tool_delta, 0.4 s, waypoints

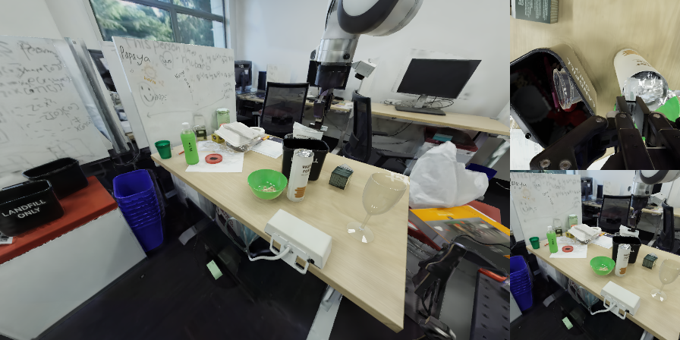R 212 160 536, 2 100 4, -55 4 -83, 13. Camera 451, 1 53 85, 100 -3 0

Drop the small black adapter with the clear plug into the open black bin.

R447407518497501499487
